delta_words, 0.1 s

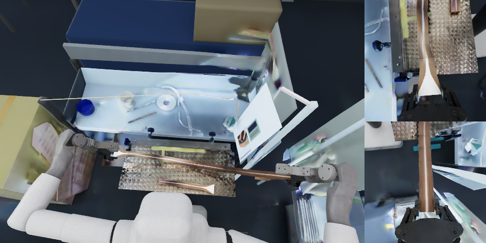R 489 974 216, -17 97 18, 14 -16 98, 32. L -353 1095 368, 47 88 7, -7 11 -99, 48. Camera 1229, 1 89 46, 100 -1 0

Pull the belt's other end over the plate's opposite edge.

R right 5 down 12 tipnear 1 tipleft 1 close 11 L left 10 down 8 near 1 tipleft 1 close 12
